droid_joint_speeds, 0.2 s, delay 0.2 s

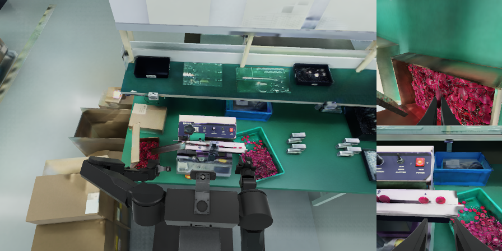R joints 21 9 -4 -132 -10 -2 38, 334 -236 313, 96 3 -29, 2 -100 -1, 28. L joints 52 -55 -115 105 4 17 -46, 344 267 118, 63 -3 -78, -78 -2 -63, 4. Camera -180 45 1502, 51 2 -86, 6 -100 1

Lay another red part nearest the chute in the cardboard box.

[0.00, 0.00, 0.00, 0.00, 0.00, 0.00, 0.00, 0.71, -0.09, 0.13, -0.01, -0.35, 0.03, 0.01, 0.22, 1.00]
